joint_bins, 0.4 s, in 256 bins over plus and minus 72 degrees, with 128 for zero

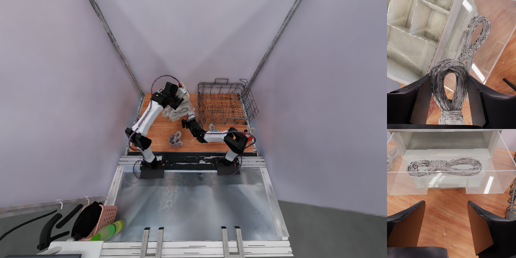R joints 56 95 46 43 31 3, 333 27 175, 91 41 -10, 41 -91 0, 61. L joints -30 102 114 -58 -7 22, 401 106 290, 65 -25 -72, -64 -70 -33, 48. Camera -164 3 936, 47 -4 -88, -4 -100 2

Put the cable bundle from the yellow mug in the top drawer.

128 128 128 128 128 128 180 128 157 157 119 138 144 13
